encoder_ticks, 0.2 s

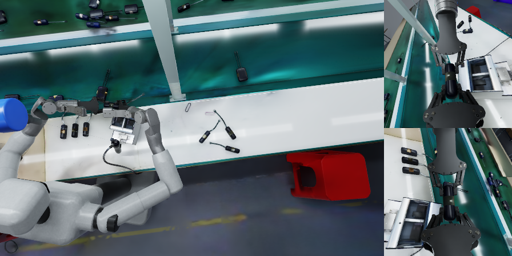R joints 55 49 -52 -89 18 7 61, 496 -88 241, 22 76 -61, 91 7 42, 28. L joints -42 30 40 -95 -9 20 -54, 493 -36 242, 27 -85 -46, -91 -7 -42, 27. Camera 278 -523 1412, 14 2 -99, 16 -99 0
2676,2600,1455,1036,2258,2132,2738,28,1572,2392,2498,968,1946,2280,1433,27

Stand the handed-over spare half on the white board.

2676,2600,1455,1037,2259,2132,2738,0,1571,2391,2500,967,1947,2282,1434,0
